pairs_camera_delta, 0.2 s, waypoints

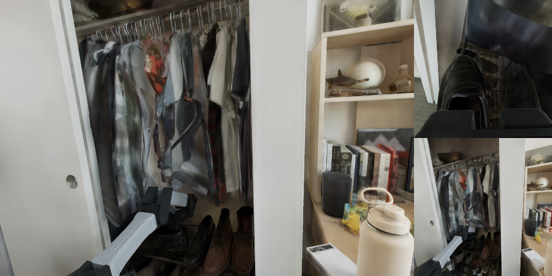R -197 469 1034, -75 48 46, 21 -48 85, 3. Camera 492, -6 -98 -18

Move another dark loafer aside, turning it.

position x=-4 y=+26 z=-5 rotation rx=-2.0 ry=-0.4 rz=+3.0 grip=-3
